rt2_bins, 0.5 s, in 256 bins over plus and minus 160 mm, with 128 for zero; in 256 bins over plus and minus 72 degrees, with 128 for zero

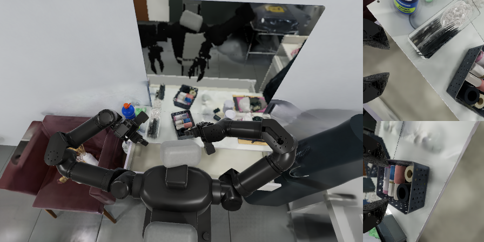R 400 -53 137, 51 30 -81, -50 86 1, 61. L 309 227 121, 26 -22 -94, -64 -76 0, 43. Camera -194 -28 1129, 55 3 -84, 7 -100 1

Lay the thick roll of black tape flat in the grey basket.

0 115 87 160 128 128 128 88 128 128 128 128 128 128 139
